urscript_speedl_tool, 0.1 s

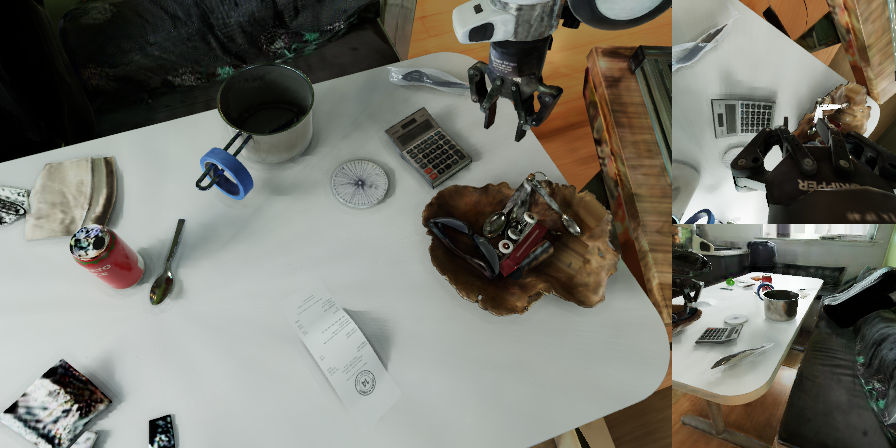R 270 551 458, 16 97 -20, 67 -26 -69, 54. Camera 680, -1 89 46, 100 1 0

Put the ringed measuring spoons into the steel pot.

speedl(in_tool([0.019, 0.142, 0.004, 0.45, 0.08, -0.12]), a=5)
rq_move(101)
